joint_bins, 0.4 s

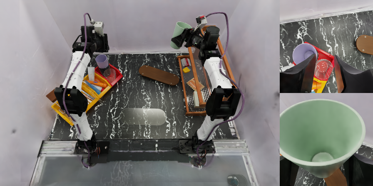R joints -1 103 96 2 -40 17, 527 -202 352, 79 61 -7, 56 -76 -33, 75. L joints -6 111 117 -39 7 -2, 531 224 289, 82 -21 -54, -19 -98 9, 32. Camera -176 2 947, 50 2 -86, 0 -100 -2

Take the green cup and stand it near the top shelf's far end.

116 135 156 114 158 121 97 152 142 127 140 149 141 109
